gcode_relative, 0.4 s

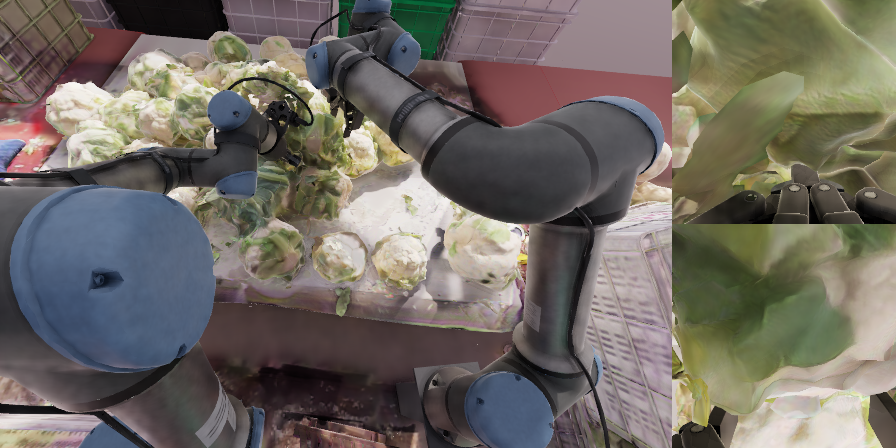R 717 -97 176, -9 18 -98, 91 42 -1, 75. L 640 47 127, 37 -32 -87, -64 -77 1, 0. Camera 70 2 757, 49 -9 -87, -9 -99 5

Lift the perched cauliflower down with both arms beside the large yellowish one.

T1 G91 G1 X0.1 Y-0.5 Z28.1 A0.0 B0.0 C0.0 S74.5
T2 G91 G1 X0.0 Y-0.4 Z27.8 A0.0 B0.0 C0.0 S0.6
